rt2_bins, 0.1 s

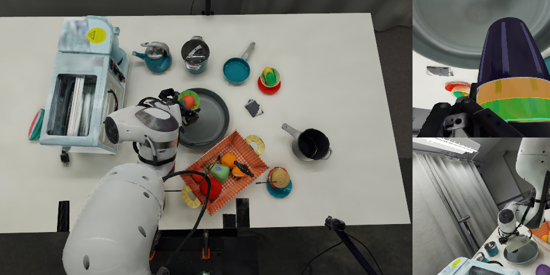R 680 -52 126, 47 -52 -71, 75 67 1, 79. Camera 387 -101 920, 20 -1 -98, 0 -100 1

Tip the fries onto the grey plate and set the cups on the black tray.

0 128 128 128 128 128 128 143
